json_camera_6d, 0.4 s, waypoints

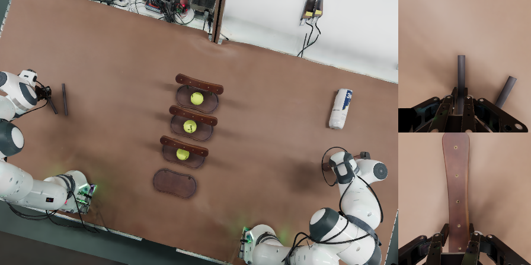R 736 179 1406, -2 5 100, 22 97 -5, 41. L -833 -193 1421, -2 8 100, 87 -48 6, 14. Camera 1436, 1 -6 -100
{"right": {"position": [0.736, 0.179, 1.406], "rotation": [0.975, -0.221, 0.031, 0.223, 0.974, -0.049], "gripper": 0.041}, "left": {"position": [-0.833, -0.193, 1.421], "rotation": [-0.487, -0.871, 0.061, 0.873, -0.485, 0.056], "gripper": 0.014}}

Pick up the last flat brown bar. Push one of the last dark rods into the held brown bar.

{"right": {"position": [0.627, 0.142, 1.293], "rotation": [0.889, -0.438, 0.135, 0.442, 0.897, -0.005], "gripper": 0.001}, "left": {"position": [-0.711, -0.170, 1.314], "rotation": [-0.181, -0.980, 0.079, 0.982, -0.184, -0.038], "gripper": 0.000}}
